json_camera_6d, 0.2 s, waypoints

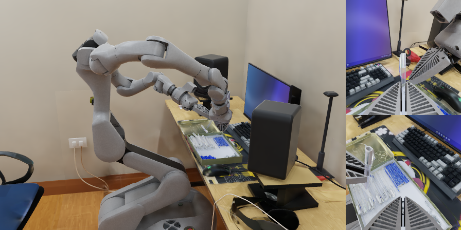R 244 69 1785, 16 55 82, 92 22 -33, 4. L 195 9 1838, 76 54 -36, -52 18 -84, 7. Camera 819, 0 -94 -34
{"right": {"position": [0.244, 0.069, 1.785], "rotation": [0.362, -0.803, 0.473, 0.919, 0.220, -0.329], "gripper": 0.004}, "left": {"position": [0.195, 0.009, 1.838], "rotation": [0.385, -0.823, -0.417, -0.518, 0.182, -0.836], "gripper": 0.007}}

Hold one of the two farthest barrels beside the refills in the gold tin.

{"right": {"position": [0.230, 0.040, 1.807], "rotation": [0.393, -0.824, 0.408, 0.906, 0.270, -0.327], "gripper": 0.001}, "left": {"position": [0.185, 0.005, 1.855], "rotation": [0.367, -0.874, -0.319, -0.462, 0.126, -0.878], "gripper": 0.001}}
